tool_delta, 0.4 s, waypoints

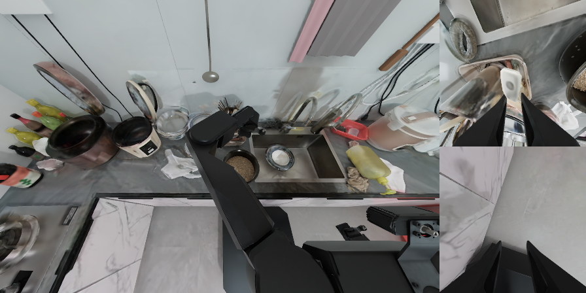R 866 1077 -79, 34 93 13, 34 0 -94, 43. L 125 609 440, -15 96 24, -25 20 -95, 24. Base. Camera 756, -1 87 50, 100 1 0

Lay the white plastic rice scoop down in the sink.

R500500500500500500501 L618507437484515512489 B500500499
